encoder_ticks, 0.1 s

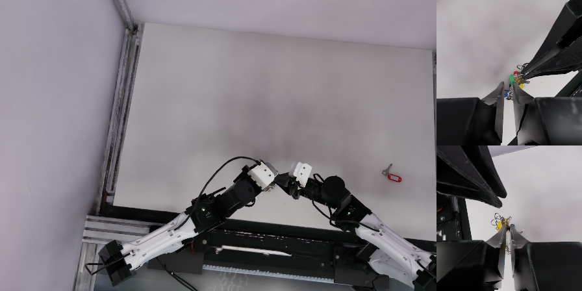R joints 49 70 39 17 -21 -4, 209 26 206, 31 92 -22, 95 -32 -2, 1. L joints -55 54 49 -23 -14 -4, 208 74 235, 68 -58 -45, -66 -75 -4, 9. Camera 11 173 1369, 23 3 -97, 11 -99 0
2608,2849,2493,2241,1809,2007,1,1417,2665,2606,1787,1894,2001,9

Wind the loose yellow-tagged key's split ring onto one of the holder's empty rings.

2620,2857,2558,2131,1826,1983,0,1438,2650,2564,1825,1954,1981,10
